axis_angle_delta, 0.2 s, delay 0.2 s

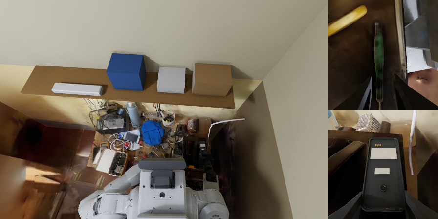R 329 -307 155, 83 4 -56, 2 -100 -3, 50. L 210 58 21, -6 -34 -94, -99 17 0, 28. Camera 56 -22 1477, 45 2 -89, 1 -100 -2

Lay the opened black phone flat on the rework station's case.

right position: 0.2 -0.2 -0.9; rotation: -0.44 -0.55 -0.71 0.4; gripper: 6.5
left position: 0.2 -0.6 -0.8; rotation: 0.18 -0.98 -0.06 0.9; gripper: 0.0
